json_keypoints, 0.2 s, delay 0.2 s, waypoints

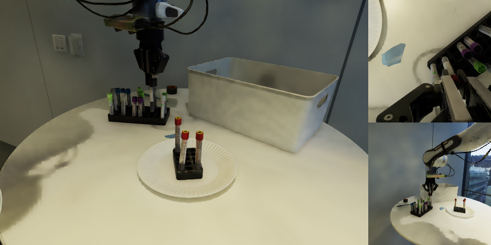R 552 -1 136, -2 0 -100, 41 91 -1, 16. Camera -57 -355 346, 83 34 -44, 39 -92 3
{"arm": {"points": [554.9, -1.5, 256.0, 545.2, -17.7, 136.2, 559.8, 14.9, 135.9]}}

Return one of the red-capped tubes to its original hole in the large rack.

{"arm": {"points": [553.0, 2.6, 253.4, 548.4, -5.6, 133.3, 557.1, 12.5, 133.5]}}
